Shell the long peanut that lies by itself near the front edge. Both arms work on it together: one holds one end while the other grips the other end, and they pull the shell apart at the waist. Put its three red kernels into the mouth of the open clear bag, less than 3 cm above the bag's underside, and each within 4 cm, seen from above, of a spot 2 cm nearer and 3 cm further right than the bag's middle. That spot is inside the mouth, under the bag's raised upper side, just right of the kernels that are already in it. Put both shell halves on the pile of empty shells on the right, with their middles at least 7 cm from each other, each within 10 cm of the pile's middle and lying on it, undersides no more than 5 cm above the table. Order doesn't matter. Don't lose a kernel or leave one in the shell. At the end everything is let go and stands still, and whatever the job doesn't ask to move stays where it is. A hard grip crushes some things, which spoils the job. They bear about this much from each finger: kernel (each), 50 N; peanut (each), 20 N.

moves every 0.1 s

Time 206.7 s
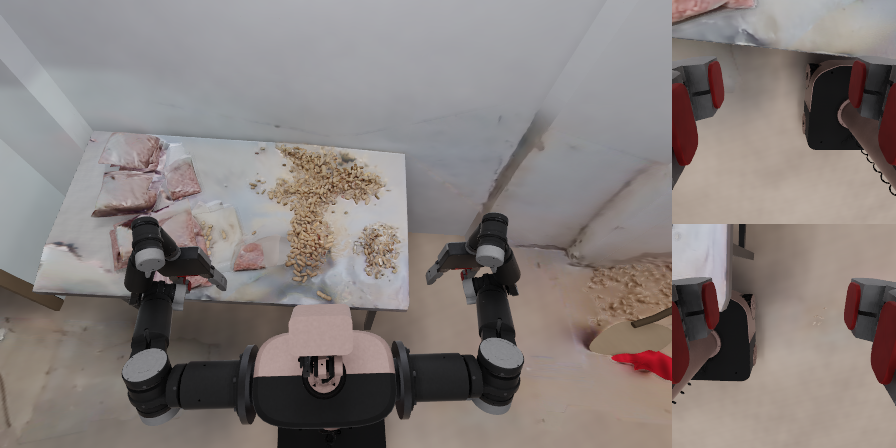C559 R599792365499600504600501503105e622740340 L390791357503600500600497502105e367738332

R495502500499502502500
R488503501498504504500
R476506500495508507500e507496498
R466509500493511510500e507497498
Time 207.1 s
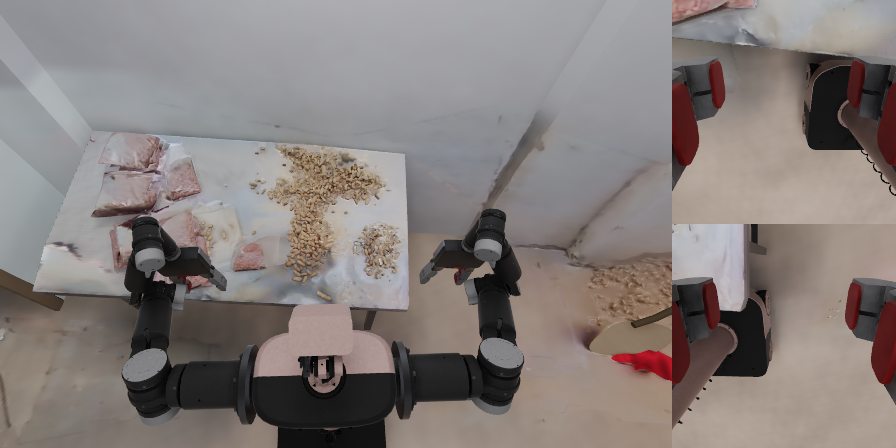C559 R592794365492600499600508495106e623740339 L390791357503600500600497502105e367738332

R459513500491515513500
R449516500489518516500
R443517499488519517500
R442517499488519517500
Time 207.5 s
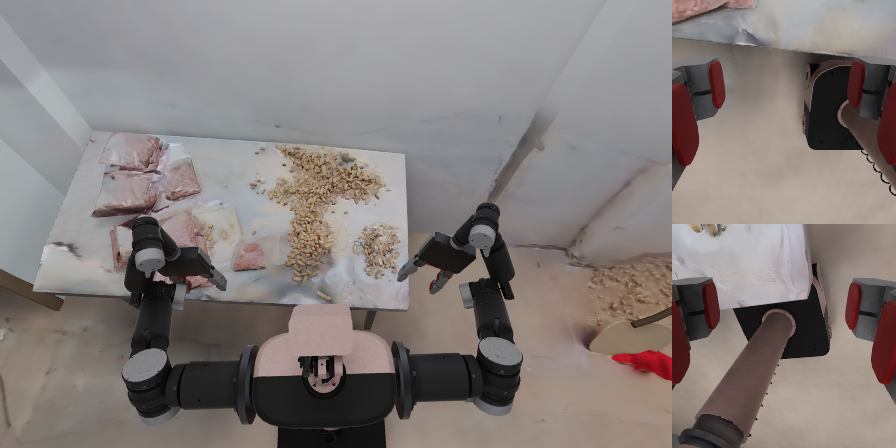C559 R570801364468594488590526466106e620747338 L390791357503600500600497502105e367738332

R440518499487520518500
R440518499487520518500
R441518499487520518500
R441518498487520518500
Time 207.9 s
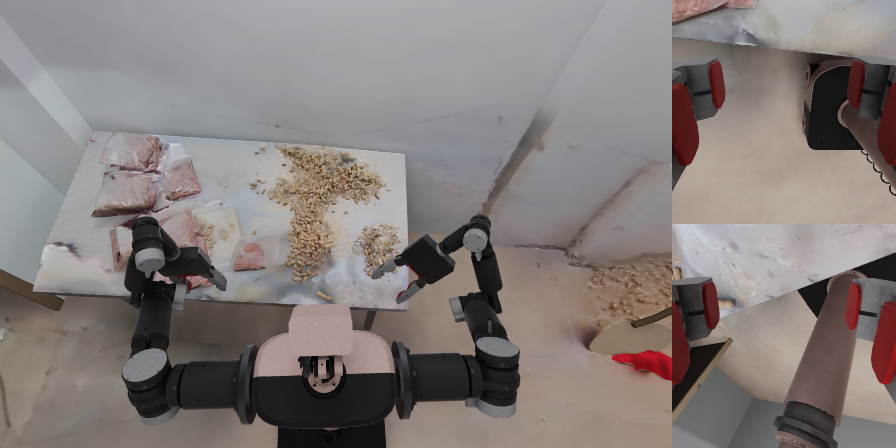C559 R548808363444581484570537439106e616760333 L390791357503600500600497502105e367738332

R445517498488520518500
R448516498488520518500
R455515497488521517500
R461514497489522516500
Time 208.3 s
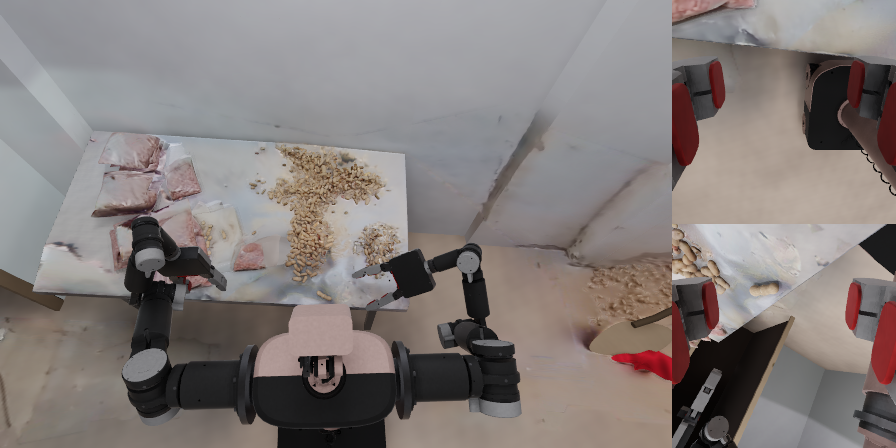C559 R525815362420560494534537414106e608780314 L390791357503600500600497502105e367738332

R468512497490522515500
R473511496490522514500
R476510496490522514500
R477510496490522514500
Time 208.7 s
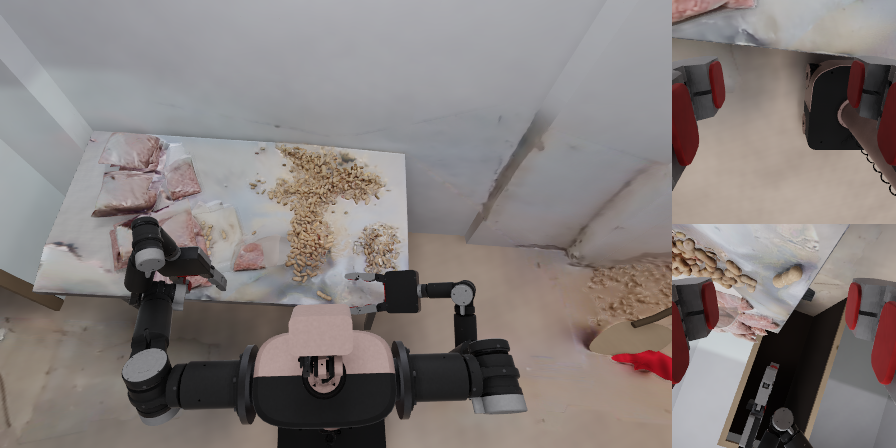C559 R514819360411544512502530405106e599791291 L390791357503600500600497502105e367738332

R478510496490522514500
R478510496490522514500
R479510496491521513500
R479510496491521513500
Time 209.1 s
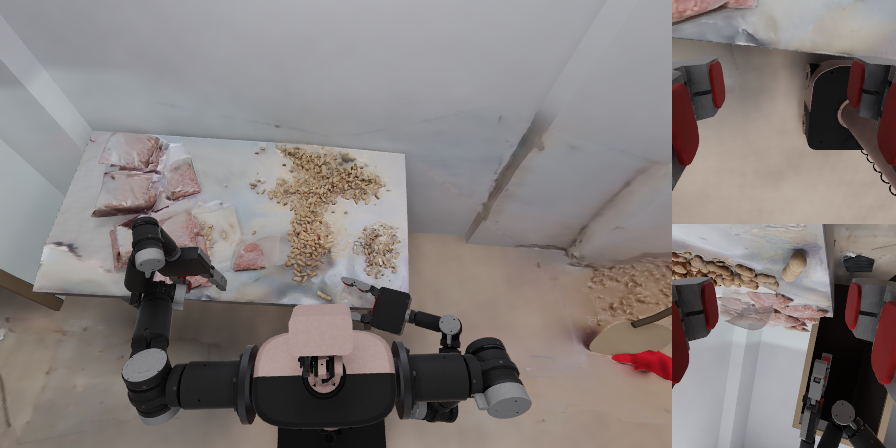C559 R504823359412528539463512408106e578789262 L390791357503600500600497502105e367738332

R482509496491518512500e473479455
R486506498493515510500e487483465
R490507495495509506500
R494506496496505503500
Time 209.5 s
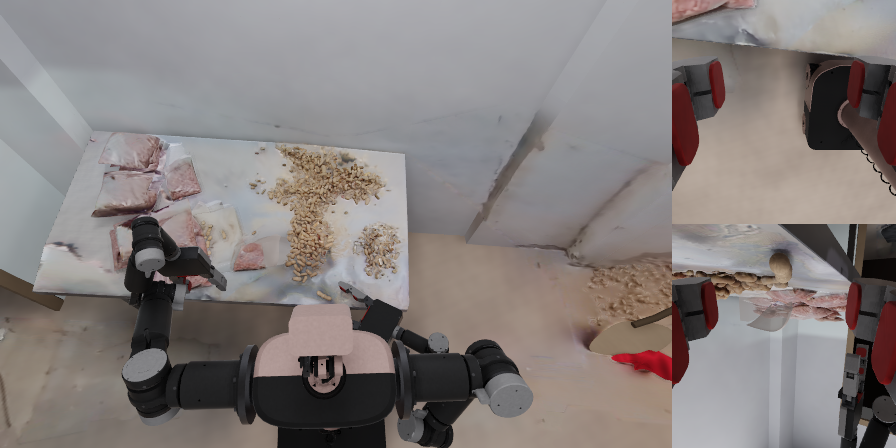C559 R498826358418522552447499416106e571782249 L390791357503600500600497502105e367738332

R498502501498503502500e503498492
Re508501495
R500502499
hold
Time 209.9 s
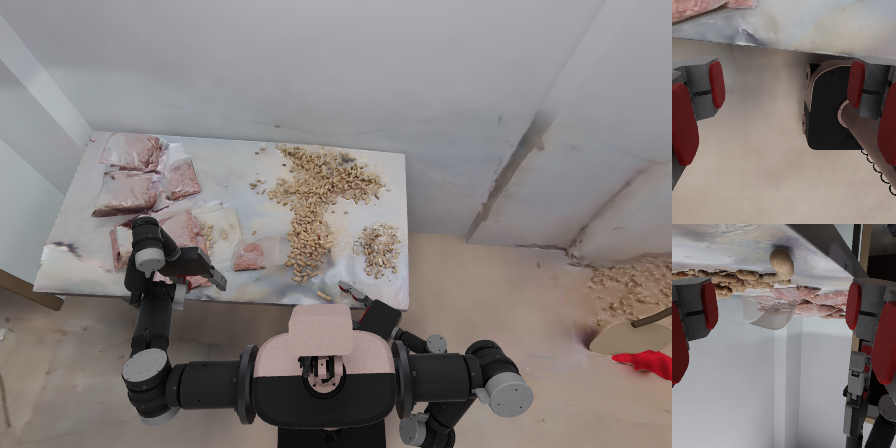C559 R498825358418522553445498416106e572782248 L390791357503600500600497502105e367738332

hold
hold
hold
R500501501500500500493
R499502501500500500493
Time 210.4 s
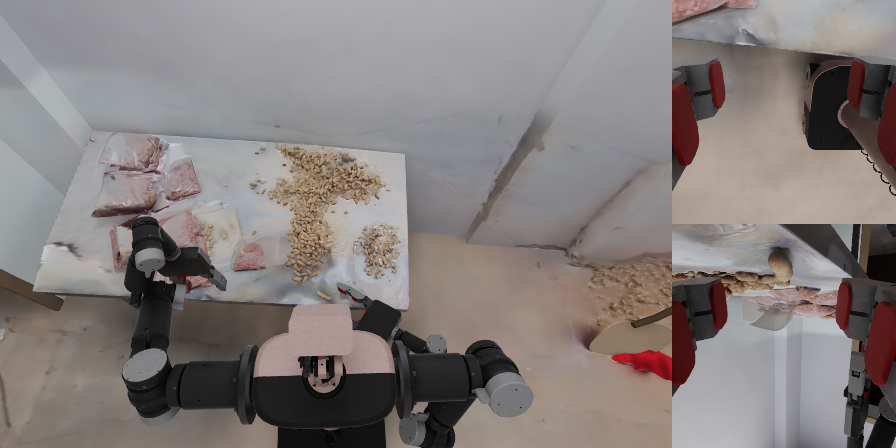C559 R498826358418522553445497416097e573782248 L390791357503600500600497502105e367738332

R498504502500500500488 Le486491495
R497506503500499500483e523508499 Le481488494
R497506503500499500488e529510499 L497500500
R496506500500498499484
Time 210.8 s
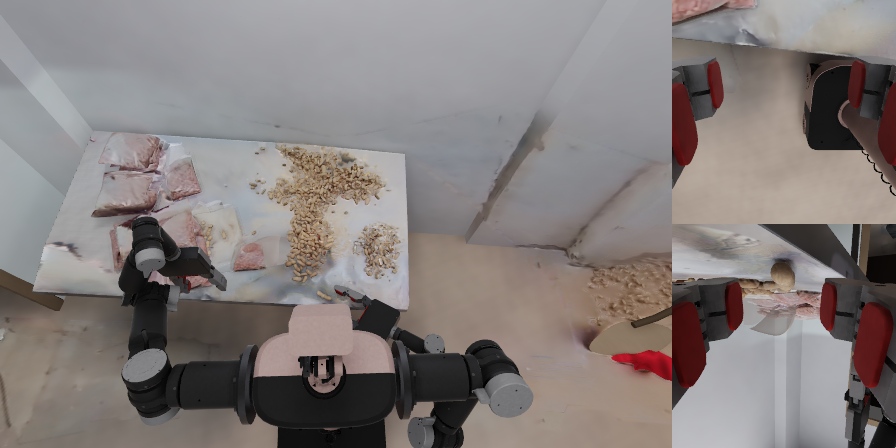C559 R497828359418522553445497416069e578784248 L390791357503600500600497502106e363736331

R497506502500499500481
R497506503500500500488e515506503 Le485489494
R497507503500500500509e517506503 Le485489494
R496506502500499500489 L498500499
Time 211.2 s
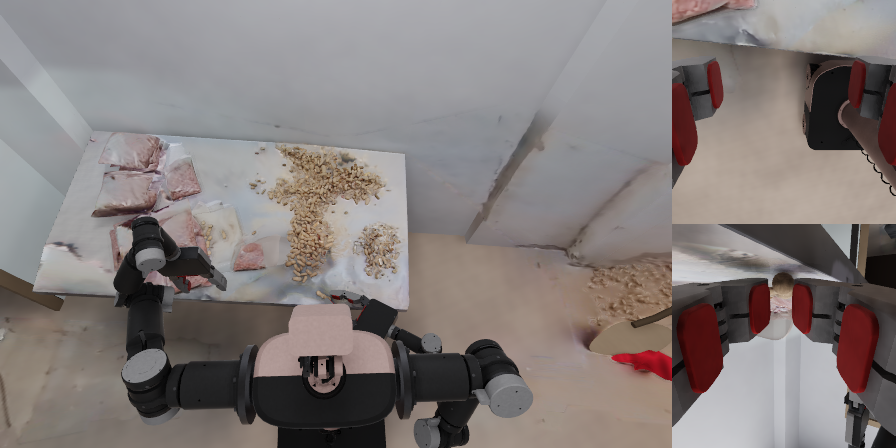C559 R495831360417522552446497416033e583786250 L390791357503600500600497502106e360734330

R497506502500499499508
R497505502501500500493
R498502501500500500496e510503501 L506501500500502499500
R500502500500500500494e511503501 L511501501501505499500
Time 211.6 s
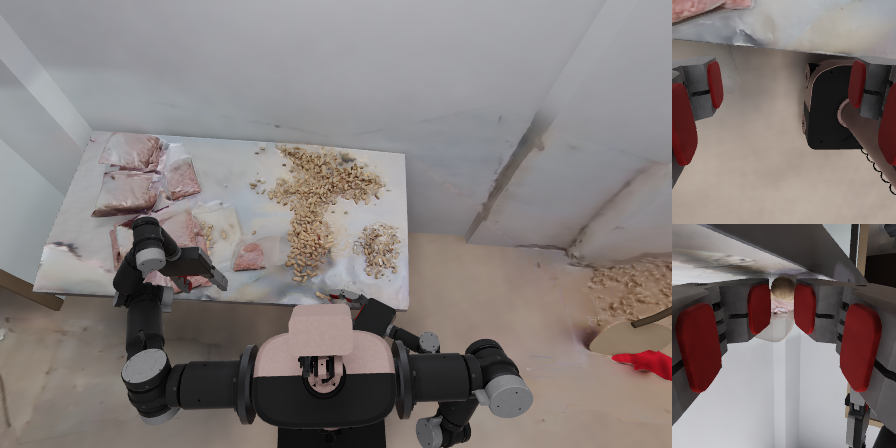C559 R494831361417521552446497416025e585787252 L391791357504600500600496500106e361734330

R500502499501500499496 L529504503503513498500
R500501500500500500495 L545506504505519497500
L553507504505523497500
R501502500500500500495 L555508504505524497500
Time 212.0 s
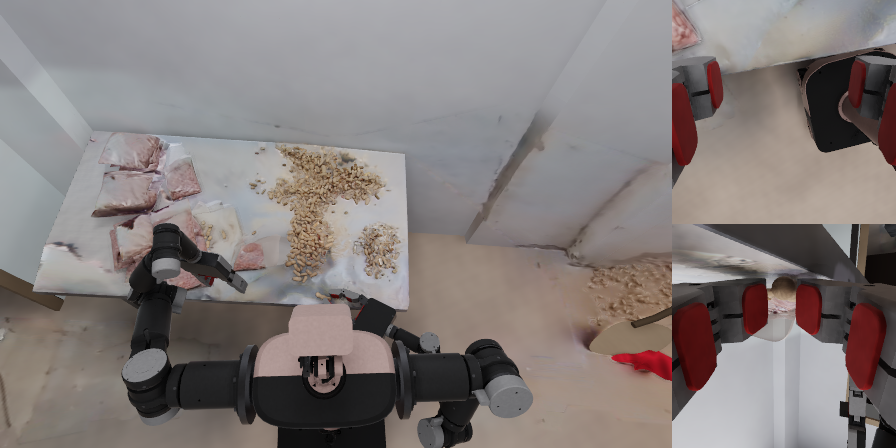C559 R494831361417521552446497416019e586788252 L410793359508599506596494471106e369737334

R500501500500500500492 L555508504505524496500
Re507501501 L555507504505524496500
R500500500500500500500 L500500500500500500500
R500500500 L500500500500500500500
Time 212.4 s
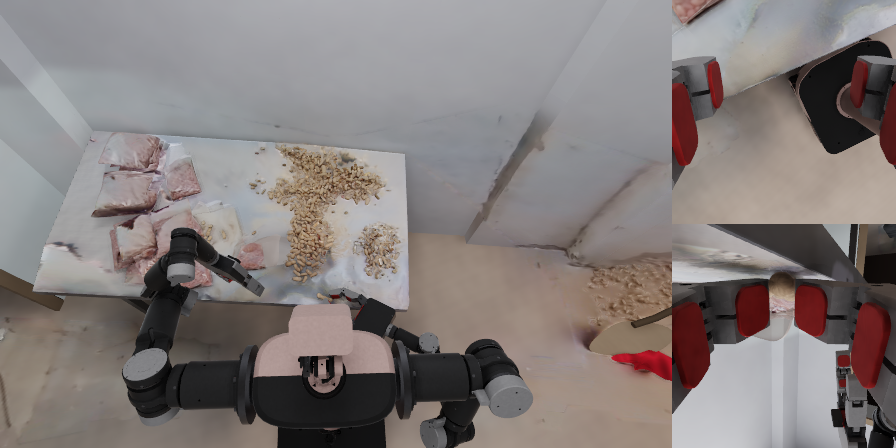C559 R493831361417521552447498415014e588788252 L422795360513599507589492454106e375739336

L515502501502507499500
L507501500
hold
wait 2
R500497501
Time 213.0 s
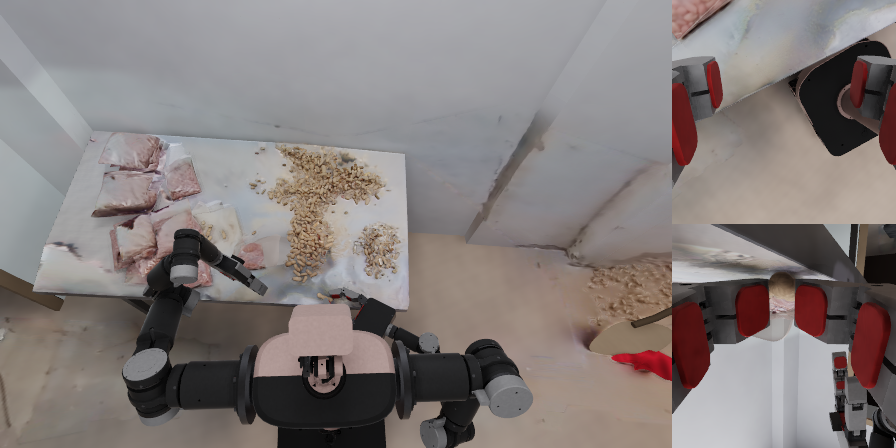C559 R493831361417521552447498415014e588788252 L425795361514599509586493450106e377740337

R500494501
R501488503501500502500
R502484505502500504500
R503488505502500503500
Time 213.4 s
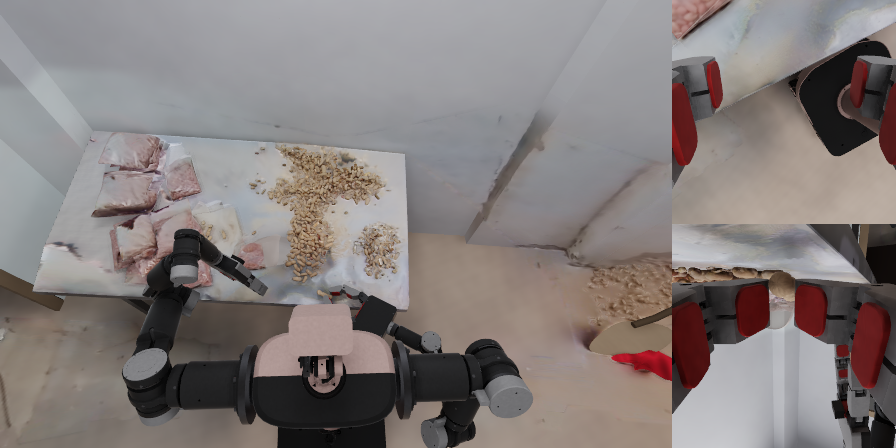C559 R493826362416518552447497415014e589788252 L425795361514599509586493450106e377739337

R503491505502500503500
R501495503
hold
hold
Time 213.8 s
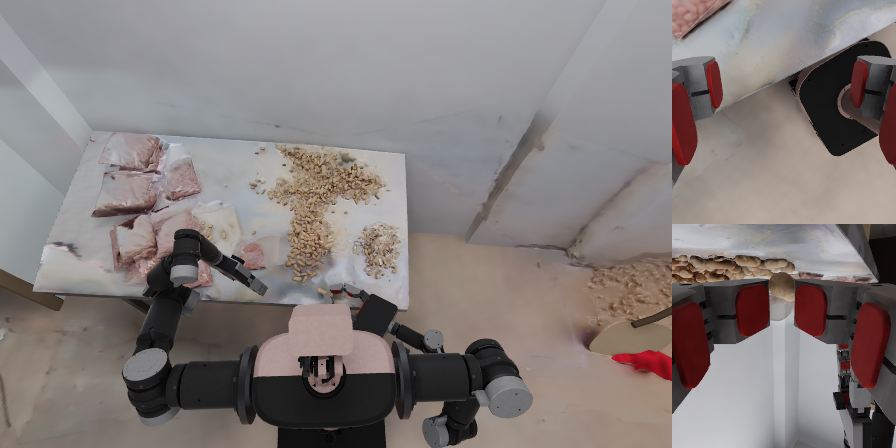C559 R494824363416515552447497415014e591789254 L425795361514599509586493450106e377740337

hold
R499493503502500503500 L510502500501505499500
R497487505504499505500 L520503501502509499500
R496478510506497510500 L535505503503515498500
R495471513507497513500 L548507504504521497500
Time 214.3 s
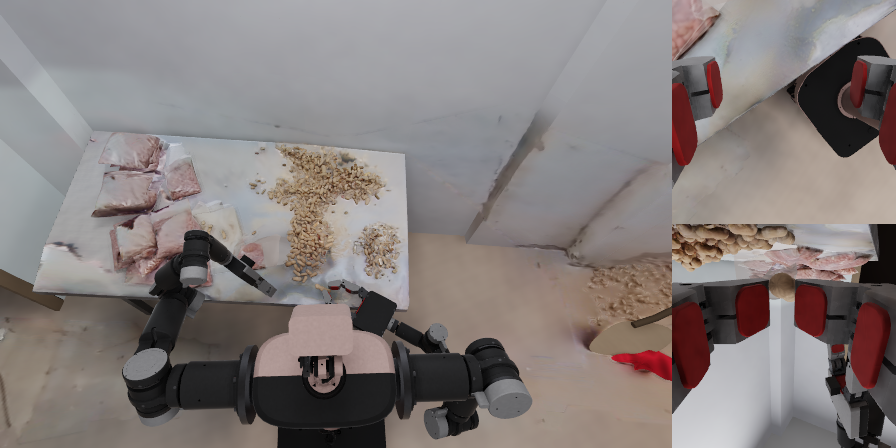C559 R492818365414504550450497414014e593790259 L434796363517598510578493438106e381740338

R496468517508497514500 L552508503505522497500
R494467516508497515500 L552507503505522497500
R496471516507498513500 L544507504506521496500
R495473514507497511500 L539507506507521495500
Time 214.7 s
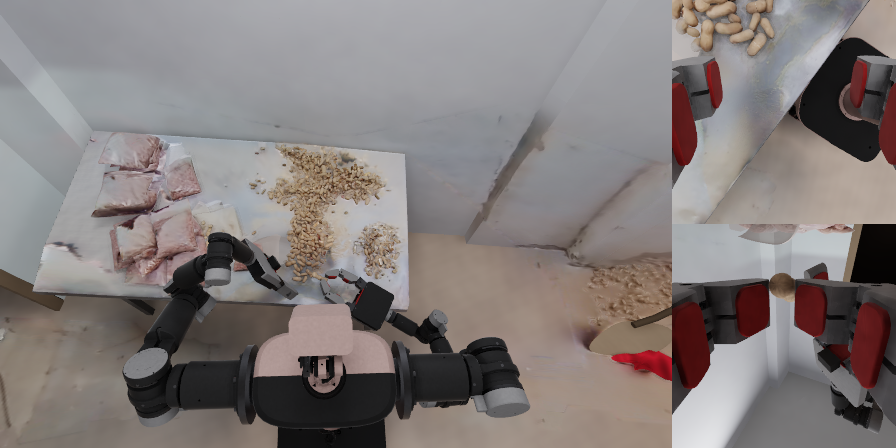C559 R490804371413479545455497411014e590792276 L458800366527596512549497413106e390744339

R496484510504498507500 L529506508509520493500
R497495507 L520505510510519491500e489524490
R498502504499500499500 L516506510510519491500e485526488
R500505504498499496500 L516506510510519491500
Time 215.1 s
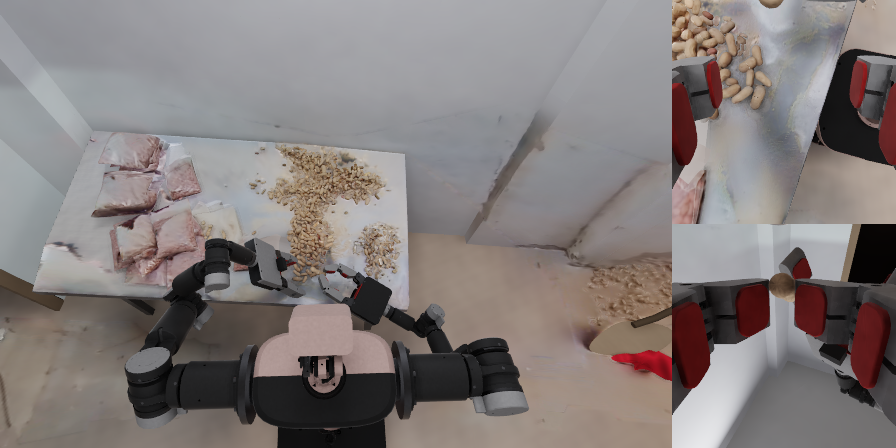C559 R489801374413476543456497410014e590792282 L467802370543589516520507402106e386752335

R504511504496498492500 L516506511511519491500
R508516505494498488500 L515506511510518491500
R509518505494497487500 L515506511510519491500
R509517504494497487500 L515506511510519491500
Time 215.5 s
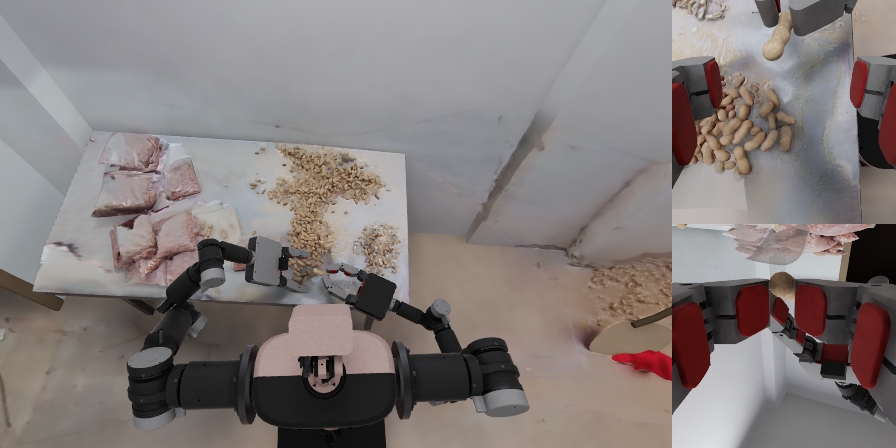C559 R491808376410492542458496409014e597793280 L474803375557581516496522403106e380759330

R509518505494497487500 L516506511510518491500
R508517504494497488500 L516506511510518491500
R507514504496498490500 L515510508507513493500
R504508502498498493500 L514513506504508496500
